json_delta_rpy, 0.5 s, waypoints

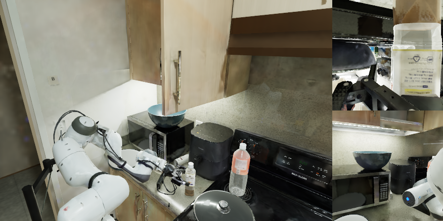R 534 -62 111, 38 -88 -29, 92 40 -1, 86. Camera -232 -530 858, 71 61 -33, 65 -76 0

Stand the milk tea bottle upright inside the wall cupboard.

{"arm": {"position": {"x": 5.3, "y": 0.8, "z": 0.6}, "rotation": {"roll": -0.5, "pitch": -0.8, "yaw": 0.3}, "grip": 0.37}}
